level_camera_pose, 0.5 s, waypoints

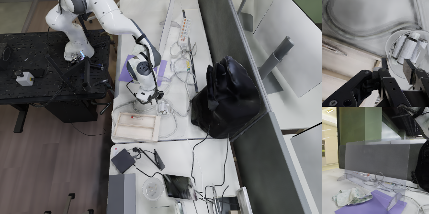R -40 1003 538, 10 99 3, 96 -10 27, 30. Camera 1150, 0 89 45, 100 0 0
R490751384510599503596490527030

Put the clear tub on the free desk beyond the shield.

R492771384512599502599488512030
